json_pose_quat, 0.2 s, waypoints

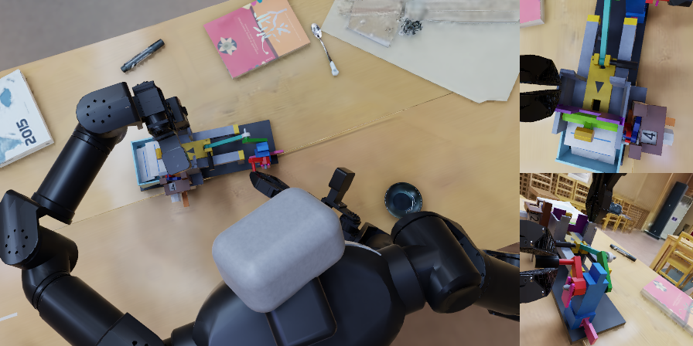R 290 -40 107, 79 46 -40, -7 -58 -81, 15. L 455 90 134, 5 -8 -100, 0 100 -8, 3. Camera 96 24 1403, 15 -6 -99, -35 -94 0
{"right": {"position": [0.290, -0.040, 0.107], "rotation": [0.398, -0.804, 0.232, -0.377], "gripper": 0.015}, "left": {"position": [0.455, 0.090, 0.134], "rotation": [0.023, 0.000, 0.999, -0.040], "gripper": 0.003}}

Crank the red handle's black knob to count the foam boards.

{"right": {"position": [0.289, -0.036, 0.093], "rotation": [0.395, -0.808, 0.231, -0.372], "gripper": 0.000}, "left": {"position": [0.450, 0.093, 0.125], "rotation": [0.016, 0.000, 0.999, -0.034], "gripper": 0.002}}
